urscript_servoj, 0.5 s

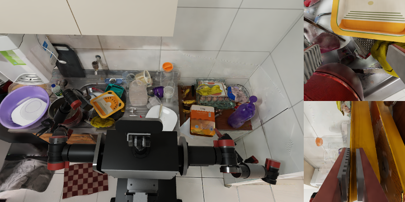R joints 97 -29 -155 -53 41 -72 112, 277 -512 80, 86 52 -2, -1 -2 -100, 6. L joints -116 -65 116 -136 -35 127 -4, 392 404 250, 29 -1 -96, -66 -73 -19, 70. Camera -166 -41 1321, 48 0 -88, 2 -100 1
servoj([1.6891, -0.5094, -2.7114, -0.9226, 0.7093, -1.2644, 1.9622]) # right
rq_move(232) # right
servoj([-2.0208, -1.1278, 2.0203, -2.3725, -0.6067, 2.2157, -0.0734]) # left
rq_move(0) # left

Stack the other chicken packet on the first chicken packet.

servoj([1.6514, -0.5611, -2.6023, -0.8526, 0.6167, -1.2792, 2.0155]) # right
rq_move(167) # right
